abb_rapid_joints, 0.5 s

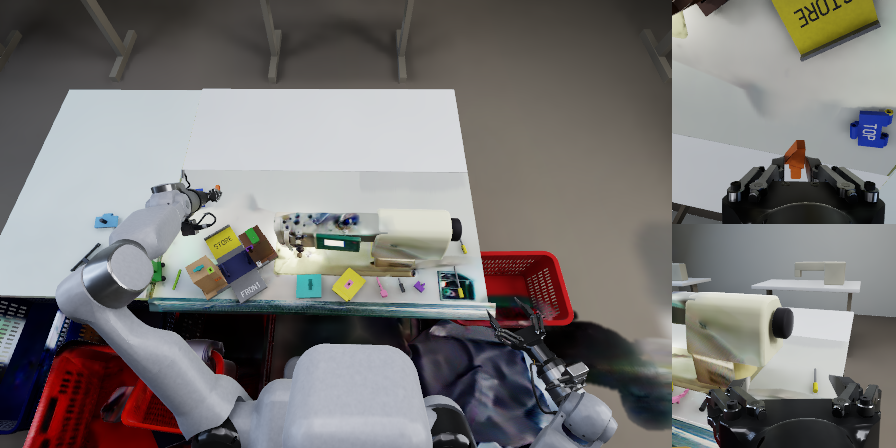R joints -107 68 100 117 37 -24 -66, 294 -447 188, 89 36 -29, 37 -93 -1, 88. L joints 105 59 -27 -81 21 -15 -10, 665 411 141, 61 -7 -79, -10 98 -16, 21. Camera 59 -20 1171, 43 3 -90, 2 -100 -2
T_ROB_R: MoveAbsJ [-107.2,68.3,99.8,117.4,37.4,-23.9,-66.4], vmax, fine, tool0;
T_ROB_R: g_MoveTo 87.8;
T_ROB_L: MoveAbsJ [105.3,58.9,-26.6,-81.5,21.4,-14.8,-10.1], vmax, fine, tool0;
T_ROB_L: g_MoveTo 21.4;

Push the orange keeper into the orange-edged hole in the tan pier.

T_ROB_L: MoveAbsJ [75.8,40.6,-7.4,-111.4,16.0,3.4,-16.3], vmax, fine, tool0;
T_ROB_L: g_MoveTo 0.0;
